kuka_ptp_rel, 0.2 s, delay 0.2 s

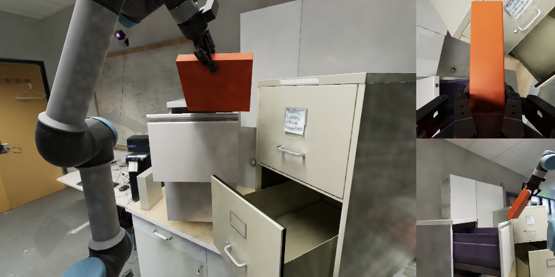R joints -242 -90 28 -57 -59 22, 405 -209 823, 64 -12 -76, -75 -28 -60, 40. Camera -200 -565 749, 82 52 -24, 53 -85 -4

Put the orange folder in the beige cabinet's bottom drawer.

PTP_REL {A1 3.84, A2 0.53, A3 6.43, A4 -4.17, A5 -9.94, A6 8.66}
GRIP(0.3)
